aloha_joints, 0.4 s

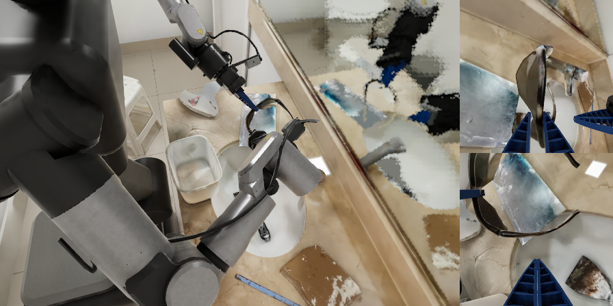R joints -31 -42 24 -101 106 -70 93, 382 -59 117, 13 65 -75, 56 -67 -49, 0. L joints -55 73 -86 -117 -30 16 -69, 404 85 136, 57 -63 -53, -8 -69 72, 13. Camera 179 -461 740, 15 54 -83, 97 -25 1
[-0.969, 1.269, -1.504, -2.047, -0.521, 0.279, -1.206, 0.13, -0.543, -0.732, 0.426, -1.765, 1.850, -1.223, 1.618, 0.00]

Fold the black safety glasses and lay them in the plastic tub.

[-0.969, 1.263, -1.505, -2.040, -0.526, 0.276, -1.202, 0.00, -0.556, -0.698, 0.453, -1.725, 1.871, -1.207, 1.607, 0.00]
